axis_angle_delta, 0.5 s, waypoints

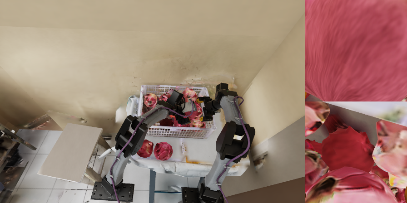R 439 -241 151, 28 37 -89, -92 -16 -36, 92. L 425 -160 141, 30 -70 -65, -96 -21 -21, 93. Camera -93 40 885, 62 2 -78, 5 -100 2

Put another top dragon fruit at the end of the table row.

right position: -0.2 1.2 0.6; rotation: -0.33 -0.92 -0.21 1.2; gripper: 9.3
left position: 0.5 -1.3 0.5; rotation: 0.41 -0.01 0.91 0.8; gripper: 9.3
